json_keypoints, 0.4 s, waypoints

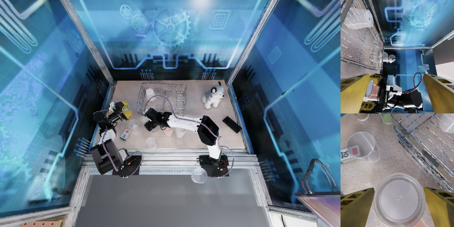R 251 136 116, 38 44 -81, 75 -67 -1, 81. L 294 278 238, 66 -75 0, 0 0 100, 92. Camera -170 -1 953, 51 0 -86, 0 -100 0
{"right": {"points": [205.0, 83.7, 214.2, 213.2, 169.7, 116.8, 288.4, 102.5, 116.0]}, "left": {"points": [215.3, 367.9, 238.5, 294.6, 277.8, 294.4, 294.1, 277.6, 182.2]}}

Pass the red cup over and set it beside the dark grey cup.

{"right": {"points": [199.7, 70.6, 248.7, 206.8, 156.8, 151.0, 283.0, 88.7, 149.9]}, "left": {"points": [203.3, 363.7, 250.0, 282.2, 264.1, 285.0, 280.6, 284.9, 178.0]}}
